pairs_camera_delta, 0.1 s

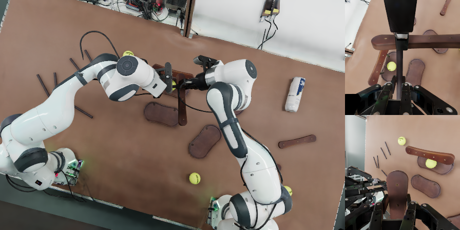R 45 -128 1031, -65 8 76, 76 0 65, 41. L -50 -131 1051, 28 7 96, 2 100 -8, 14. Camera 1436, 1 -6 -100

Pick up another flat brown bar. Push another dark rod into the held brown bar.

R: position x=+0 y=+0 z=+0 grip=-40 | L: position x=+14 y=-6 z=+0 rotation rx=+0.4 ry=+0.8 rz=-0.4 grip=-13
